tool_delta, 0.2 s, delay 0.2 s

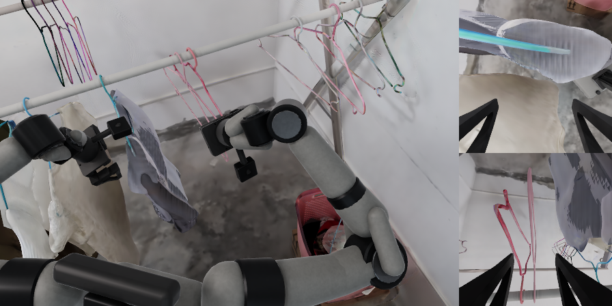R -89 559 498, -37 65 66, -87 0 -49, 49. L -368 614 469, 10 94 31, 52 22 -82, 89. Camera 1779, -9 79 61, 99 11 0

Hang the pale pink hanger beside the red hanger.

R501501546499505500501 L500500500
